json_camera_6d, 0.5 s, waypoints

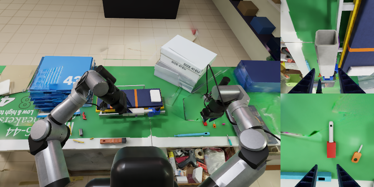R 400 164 972, -3 55 84, 99 -9 10, 34. L -52 85 874, 43 48 76, -9 -82 57, 40. Camera 922, 4 -59 -81
{"right": {"position": [0.400, 0.164, 0.972], "rotation": [-0.132, -0.832, 0.539, 0.991, -0.092, 0.101], "gripper": 0.034}, "left": {"position": [-0.052, 0.085, 0.874], "rotation": [-0.897, 0.318, 0.308, -0.093, -0.817, 0.569], "gripper": 0.040}}

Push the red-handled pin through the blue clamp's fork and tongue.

{"right": {"position": [0.408, 0.168, 0.979], "rotation": [-0.129, -0.826, 0.548, 0.991, -0.085, 0.106], "gripper": 0.034}, "left": {"position": [-0.052, 0.085, 0.874], "rotation": [-0.897, 0.316, 0.309, -0.092, -0.818, 0.568], "gripper": 0.039}}
